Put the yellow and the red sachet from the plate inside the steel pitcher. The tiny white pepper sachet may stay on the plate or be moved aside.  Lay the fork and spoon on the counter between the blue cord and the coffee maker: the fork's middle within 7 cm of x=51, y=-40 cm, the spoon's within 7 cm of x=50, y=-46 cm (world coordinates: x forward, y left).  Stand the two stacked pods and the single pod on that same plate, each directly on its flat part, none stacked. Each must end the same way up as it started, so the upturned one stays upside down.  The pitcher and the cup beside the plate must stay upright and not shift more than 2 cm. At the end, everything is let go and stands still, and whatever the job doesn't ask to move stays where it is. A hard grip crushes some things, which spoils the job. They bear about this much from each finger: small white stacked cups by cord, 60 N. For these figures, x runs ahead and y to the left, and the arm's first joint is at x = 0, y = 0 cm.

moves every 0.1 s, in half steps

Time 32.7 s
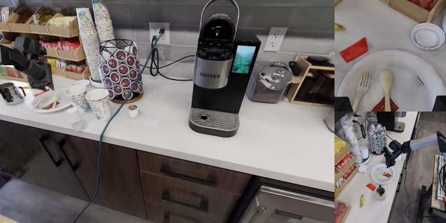C536 R364593418474566571595503532029

R478512494494486494500
R482508498498488494500
R486504498500490496500
R488504498502492496500
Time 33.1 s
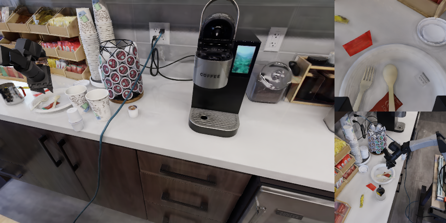C536 R363595416472568568593503536029

R490508494502494496500
R490512488502494498500
R488516484498494498500
R488514482496494498500
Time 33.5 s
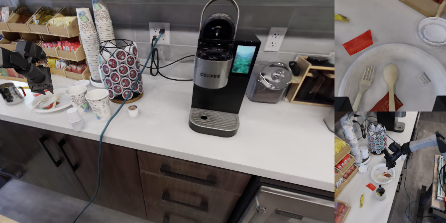C536 R363596416472567568593502536029

R490502488
R490502488
R490502488
R490502490
R492500490
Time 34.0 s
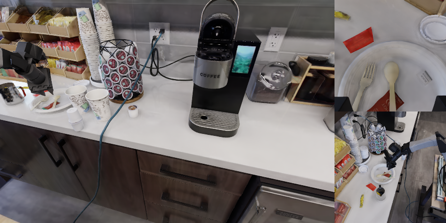C536 R362597416471568568593502537029

R492494494
R494492496
R498486500
R500486500
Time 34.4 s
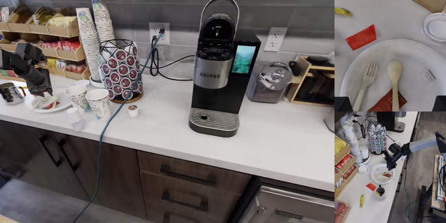C536 R361598415471569567592502539029

R500486500
R500488500
R500492500
R500498500
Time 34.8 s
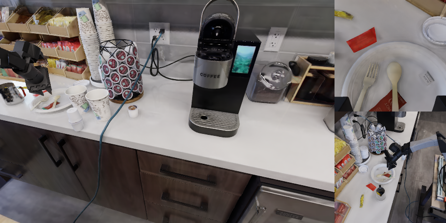C536 R361596415471568568592501539029

hold
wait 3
R496510518506500502500
R491518536512500504500
R483524554518500506500
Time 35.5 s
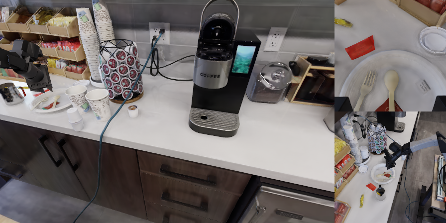C536 R361593419471562573592497539029

R477544558518500508500
R475566550508500510500
R479582540496500510500
R486584526490502508500
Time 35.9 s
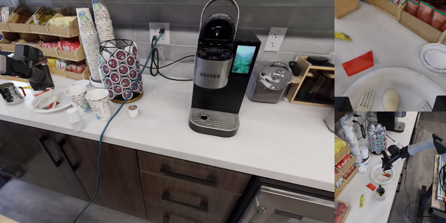C536 R358598426469555577592496540029

R494566526494502506500
R498544524
R500536522498502502500
R500542516
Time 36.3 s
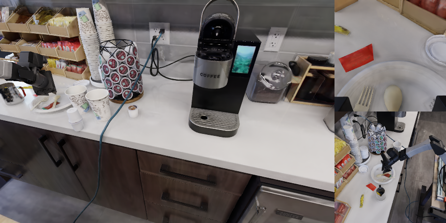C536 R357604427468556576592498540029

R500548514494502502500
R500546512494502502500
R502542512494502502500
R502540512494502502500
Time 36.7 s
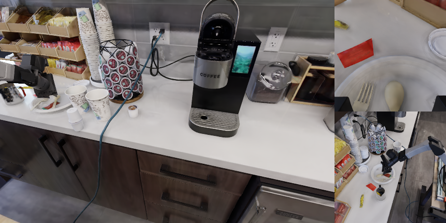C536 R357607427468558575592499540029

R502536514
R502536514
R502536514
R502532514496502502500
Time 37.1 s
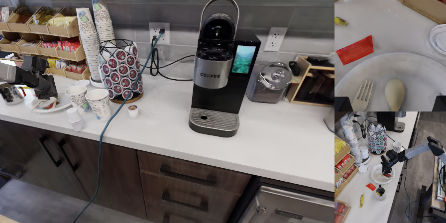C536 R357609426468559574592500540029

R502532512
R502530514
R502526514
R502526514
R502526514
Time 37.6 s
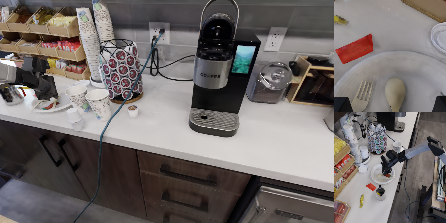C536 R357610426468559574592500540029

R502526514
R502522510
R502512506
R502500506
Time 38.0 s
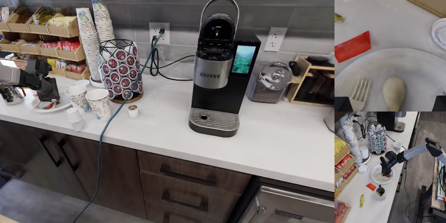C536 R357613427468560573592501540029

hold
hold
hold
R500500502500500500495
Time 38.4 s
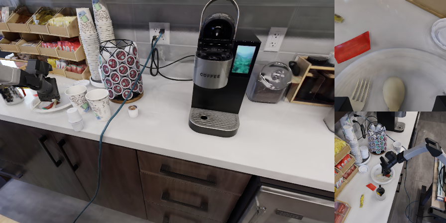C536 R357613428468560573592501539027

R500500500500500500495
R500500500500500500490
R500500500500500500490
R500500500500500500490
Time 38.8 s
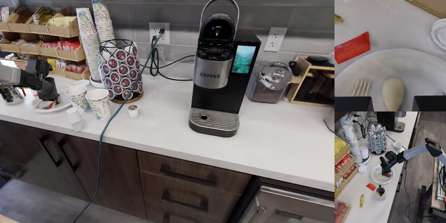C536 R357613428468560574592501539010

R500500500500500500495
R500500500500500500495
R500500500500500500495
R500500500500500500495
